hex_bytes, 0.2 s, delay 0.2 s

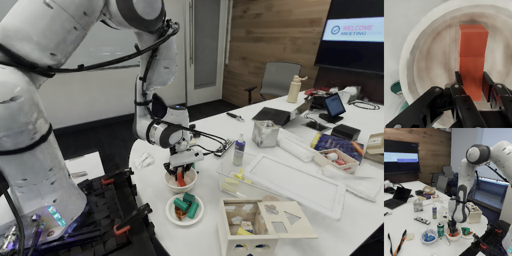R -59 597 661, 0 100 0, -94 0 -35, 29. Camera 636, 0 46 89, 100 0 0

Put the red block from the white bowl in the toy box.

80B7FD696800800800FFF
